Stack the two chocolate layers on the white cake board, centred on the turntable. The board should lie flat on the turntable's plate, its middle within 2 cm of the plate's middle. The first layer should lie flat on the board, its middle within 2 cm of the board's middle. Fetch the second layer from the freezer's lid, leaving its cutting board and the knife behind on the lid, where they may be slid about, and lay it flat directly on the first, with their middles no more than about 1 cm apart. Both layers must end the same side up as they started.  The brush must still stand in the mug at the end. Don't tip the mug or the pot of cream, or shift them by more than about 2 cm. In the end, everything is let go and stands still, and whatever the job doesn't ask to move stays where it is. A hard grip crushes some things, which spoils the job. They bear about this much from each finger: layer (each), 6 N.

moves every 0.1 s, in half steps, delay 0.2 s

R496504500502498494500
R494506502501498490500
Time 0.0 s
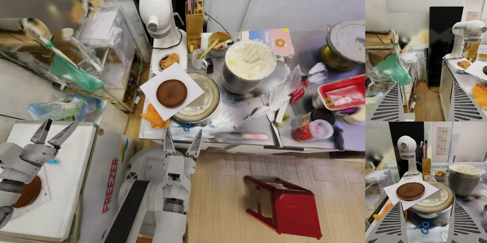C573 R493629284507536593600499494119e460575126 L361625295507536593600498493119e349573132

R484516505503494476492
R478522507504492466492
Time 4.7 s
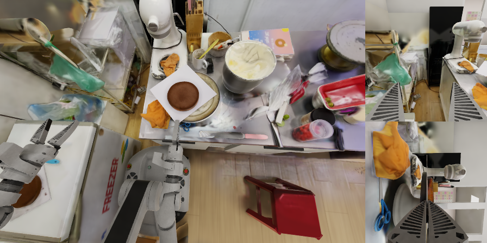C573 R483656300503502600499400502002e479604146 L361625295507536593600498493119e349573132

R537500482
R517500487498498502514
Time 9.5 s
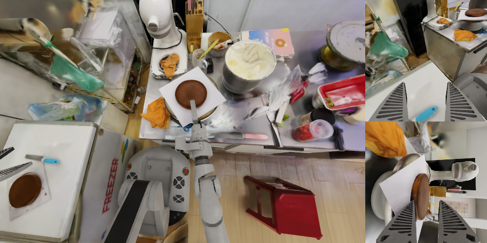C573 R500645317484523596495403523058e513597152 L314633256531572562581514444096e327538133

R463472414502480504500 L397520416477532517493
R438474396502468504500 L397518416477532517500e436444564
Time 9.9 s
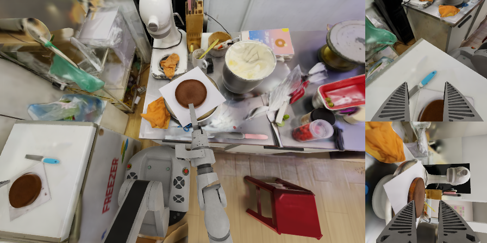C573 R497639307476521595494402520058e515588146 L293637239533584543565513425086e316532142

R451492427500476502500 L397518412475532520493
R469498452498484502500 L395516418477532517500e450478575
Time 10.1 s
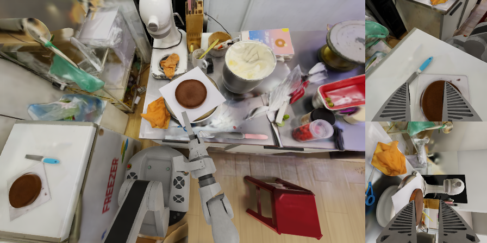C573 R490636297465518592493402517058e518581143 L282639230531589532556510418081e310527149

R485498477500492500500 L407514427481530515495e453474581
R493500490 L418514431481526515500
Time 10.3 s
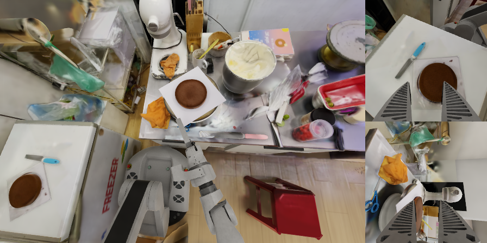C573 R485635291458518589492402516058e519577141 L272641221528594521546506411076e305526155

R498498496 L445510453487518509500
L466506474492512504500e481486545
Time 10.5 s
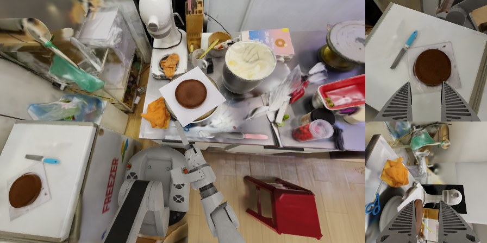C573 R484635289456518588491402516058e520576141 L262643213524596512537502407073e301524162

L485504489496506502500e490482533
L498500492
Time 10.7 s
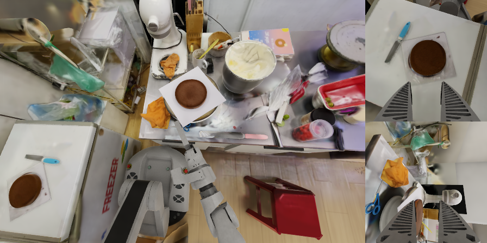C573 R484635289456518588491402516058e520576141 L257644209522597507532500405072e299524166

hold
hold
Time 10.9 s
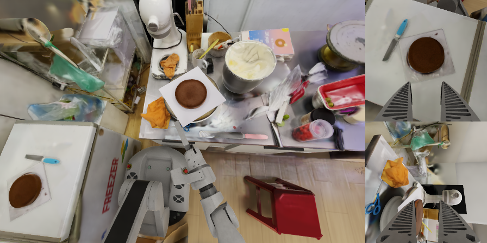C573 R484635289456518588491402516058e520576141 L256644208521598505530499405072e298522169

hold
hold
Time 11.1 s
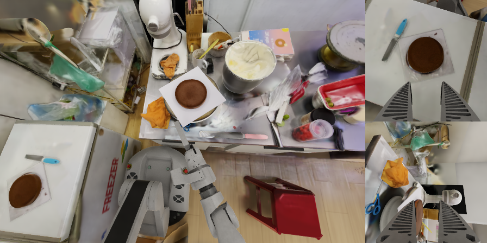C573 R484635289456518588491402516058e520576141 L256644208521598505530498405072e298522169

hold
hold
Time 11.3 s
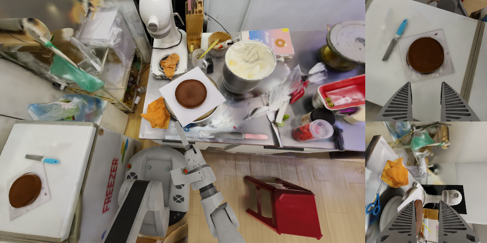C573 R484635289456518588491402516058e520576141 L256644208521598505530498405072e298522169

L500508500
L500516500
L500536500
L502554500e489514521
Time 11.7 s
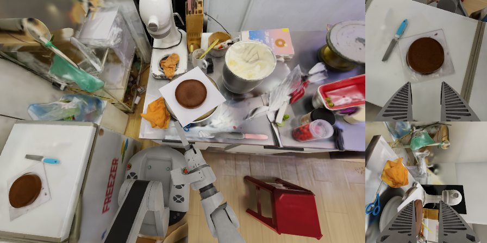C573 R484635289456518588491402516058e520576141 L257645208522597505530499405072e298523170

L502568504e485522525
L502574498
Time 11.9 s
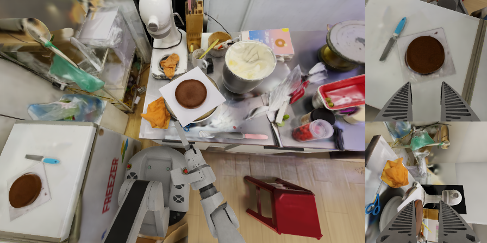C573 R484635289456518588491402516058e520576141 L257649208522597506530499405072e297525171

L502578504
L501578510
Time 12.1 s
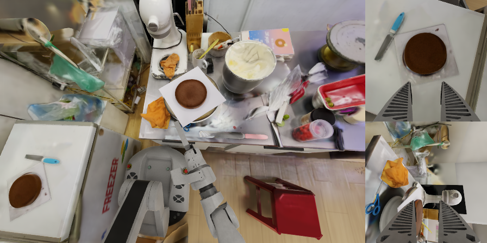C573 R484635289456518588491402516058e520576141 L257657207522597505530498405072e295527173

L513564515
L525548521
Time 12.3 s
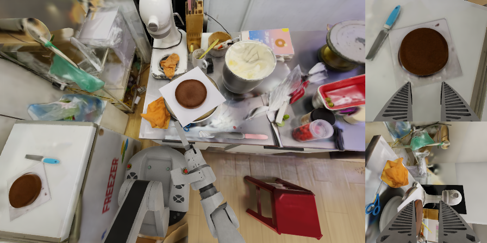C573 R484635289456518588491402516058e520576141 L258665207522597505530498405072e294532175

L549528519
L565510520
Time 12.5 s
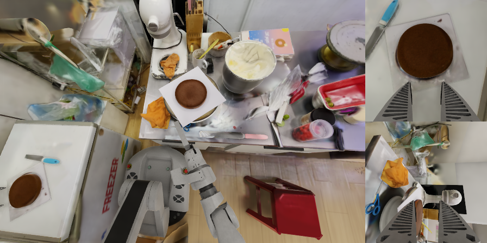C573 R484635289456518588491402516058e520576141 L260671208522597505530498405072e294535176

L575502515
L575500512
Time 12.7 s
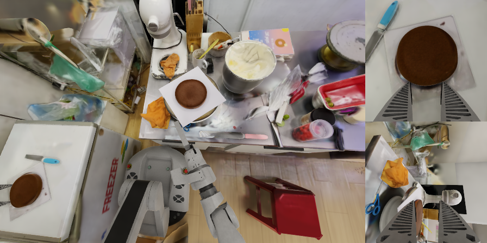C573 R484635289456518588491402516058e520576141 L266673212522597506530499405072e294533174

R488504495500496500500 L575500512
R475508487500492502500 L573500514e520488459
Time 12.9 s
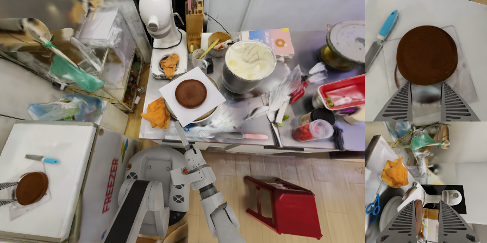C573 R484635289456518588491402516058e520576141 L274673214522597506530499405072e296530170

R442522471500486502500 L573500516e520496459
R417530461502480502500 L574498524
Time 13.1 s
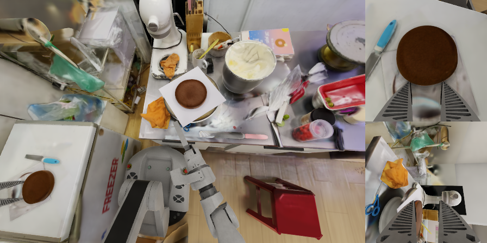C573 R483635288454518587491402516058e520576141 L282674216522597505530499405072e298528167

R399532452502474504500 L573498522
R389536449502470504500 L573500520
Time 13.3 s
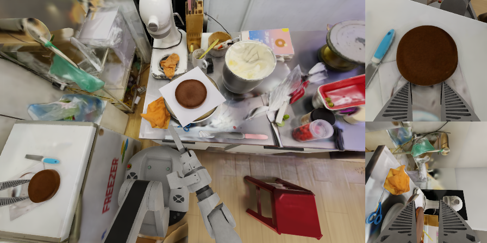C573 R475638284449517584491402515058e520576141 L290674218522597505530498405072e299527164

R385538447504468504500 L573500520e513508477
R385536449506468504500 L573500520e511514477
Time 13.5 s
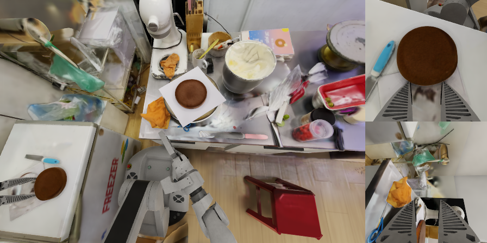C573 R464642278441516579491401514058e521578143 L298673220522597506530499405072e300527162

R387534451504470504500 L570498526
R387534453504470504500 L565498522
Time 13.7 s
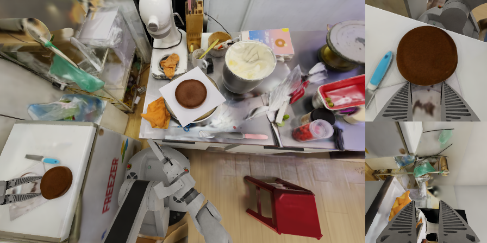C573 R452646271432514572492401512058e521581145 L306674222522597505530498405072e301527161

R387534451506470504500 L553500517
R389534455506470504500 L541500516
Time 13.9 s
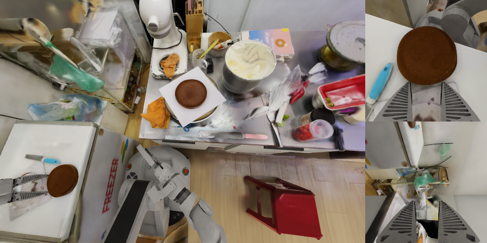C573 R439650265424512564492401510058e521585148 L313673224522597505530498405072e302528160

R389534457506470504500 L533500514
R389532459506470504500 L531500514e500514496
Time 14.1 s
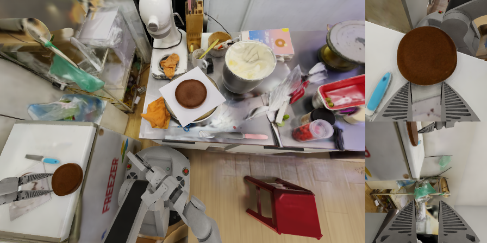C573 R427654258417510555493401508058e520590151 L319673225522597505530498405072e301528160

R389532459506472506500 L513496509e504510492
R387534459506472506500 L494492504
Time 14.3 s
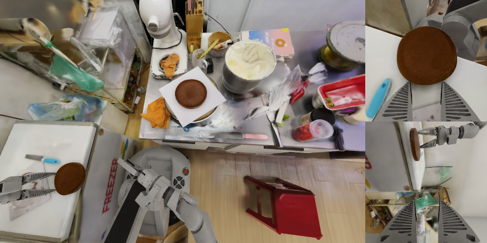C573 R415658251411509545493400506058e517596155 L322674227522597505530498405072e301529160

R389534461506472504500 L472478494
R396532464506474504500 L459464488
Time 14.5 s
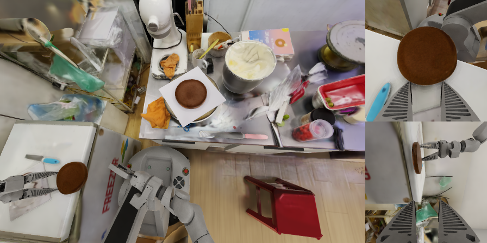C573 R403662245406506535495400504058e513602159 L323673227522597505530498405072e302530159

R404532464504478504496 L459444482
R410534465504482504500 L463428482
